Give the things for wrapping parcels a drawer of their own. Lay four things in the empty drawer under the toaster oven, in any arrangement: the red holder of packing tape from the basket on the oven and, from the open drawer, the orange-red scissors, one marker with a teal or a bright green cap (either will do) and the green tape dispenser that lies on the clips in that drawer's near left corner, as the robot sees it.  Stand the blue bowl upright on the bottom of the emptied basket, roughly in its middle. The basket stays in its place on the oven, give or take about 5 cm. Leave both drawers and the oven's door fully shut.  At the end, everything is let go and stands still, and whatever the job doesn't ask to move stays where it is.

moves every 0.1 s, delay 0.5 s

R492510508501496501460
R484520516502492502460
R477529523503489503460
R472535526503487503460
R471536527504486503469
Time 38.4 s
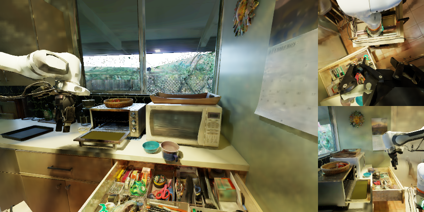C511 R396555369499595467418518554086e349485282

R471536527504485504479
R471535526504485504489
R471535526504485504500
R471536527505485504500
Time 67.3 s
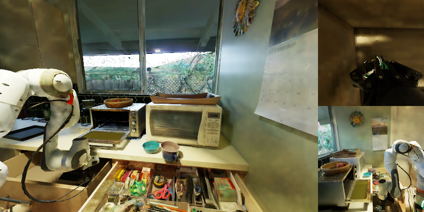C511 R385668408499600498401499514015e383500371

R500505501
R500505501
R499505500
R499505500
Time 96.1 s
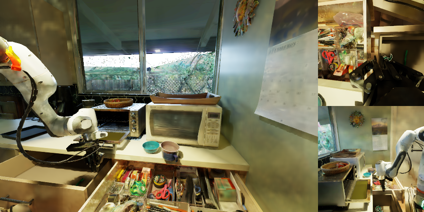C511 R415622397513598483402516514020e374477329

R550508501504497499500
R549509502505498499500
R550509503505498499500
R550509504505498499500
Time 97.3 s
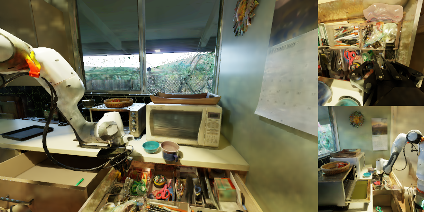C511 R456626393518598488403520516020e392481335

R552509504505497498500
R553509503505498498500
R553511504506498498500
R552513504506498498500
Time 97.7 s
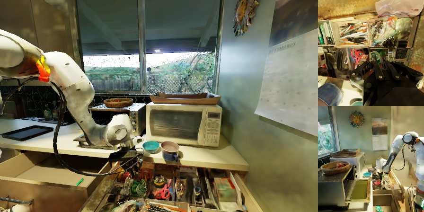C511 R472628392520598493404521517020e400485337

R550518505506498498500
R549521506506498499500
R535518507505498499500
R531520507505499499500
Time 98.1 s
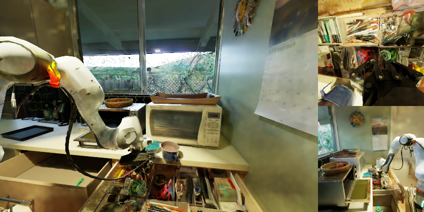C511 R485630391523597495404523517020e407489339

R527519508505499499500
R525518507505499499500
R521515506504498499500
R518514505504498499500
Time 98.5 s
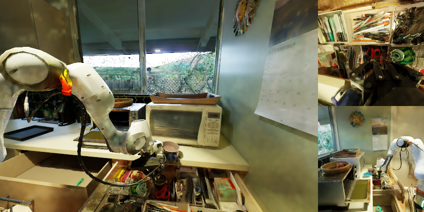C511 R500635391524597499405524518020e416495340

R515512506503498499500
R513511506503498499500
R512510506503499499500
R511509505503499499500
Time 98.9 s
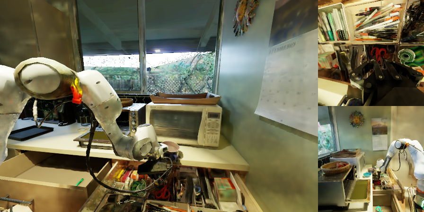C511 R505639391525597501405524519020e421499341

R511509504503499499500
R511509503503498499500
R510508503503498499500
R508505503503498499500
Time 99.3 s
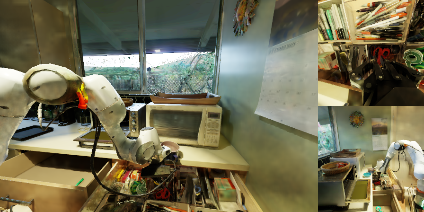C511 R508642392525597502405524519020e424502342

R505503503502499499500
R504502503
R503501503
R502501503
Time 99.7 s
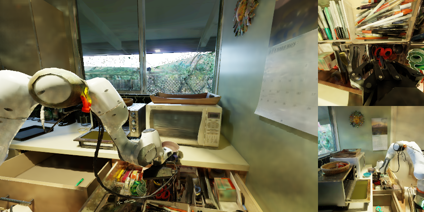C511 R510644392525597503405524519020e426504342

R502501503
R501501502
hold
hold
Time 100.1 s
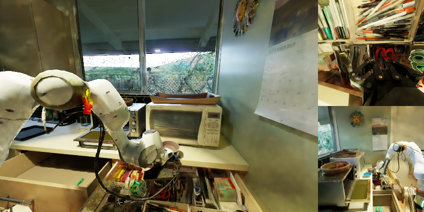C511 R511645392526597504405524520020e427505342

hold
hold
hold
hold
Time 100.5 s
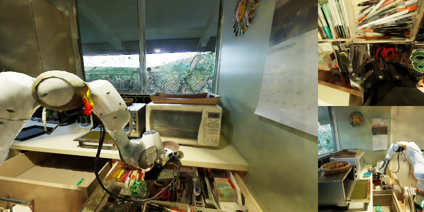C511 R512645393526596505405525519020e427506343

hold
R501510500
R503521500
R504526501
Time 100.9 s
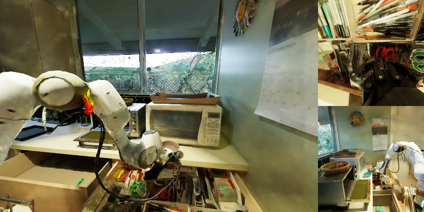C511 R511645393526596505405525519020e427506343

R506528502500501500500
R507524503
R507520504
R507515504
R506512503
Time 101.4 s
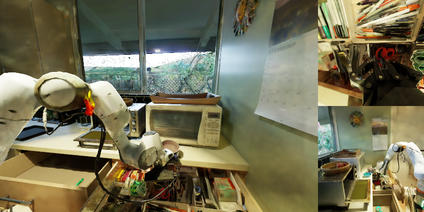C511 R512649393526596505405525519020e428508344

R505510503
R504509502
R503506502
R502504502
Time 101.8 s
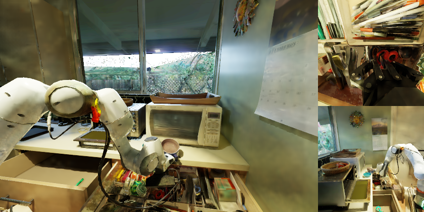C511 R513655393526597505405524518020e431512346

R502501502
R501500502
R501500501501502500480
R500500501501501500480
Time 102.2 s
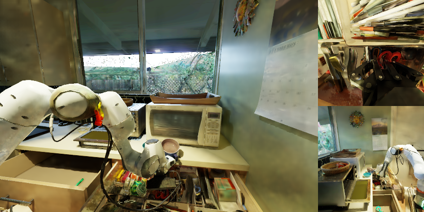C511 R514658393526597505405524518020e432515347

R500500500500501500483
R500500500500500500488
R500500500500500500488
R500500500500500500488
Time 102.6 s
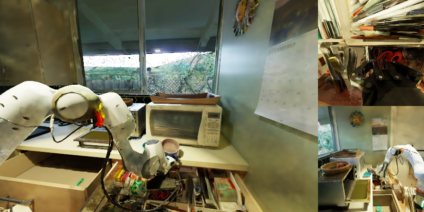C511 R514659394526596505405524519014e432516347

hold
hold
hold
hold
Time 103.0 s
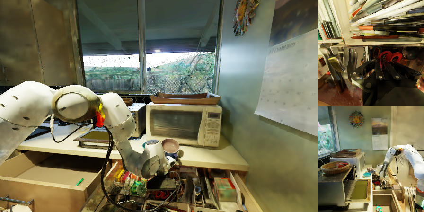C511 R514659394526596505405524520011e432516347

R500482500
R500466499
R499461499
R497460497
R492471494
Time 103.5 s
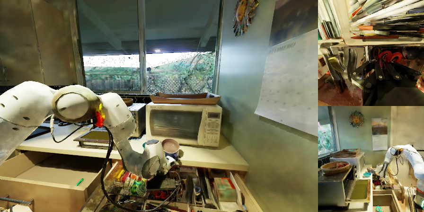C511 R514659394526596505405525520011e432515347

R489482493
R487490492498499502490
R487494492498499503490
R488495493499499502490
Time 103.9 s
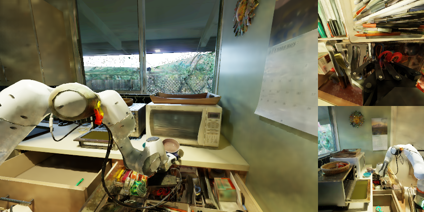C511 R517651396528596506406526521011e431513346

R490494493
R491493494
R494494496
R497495497
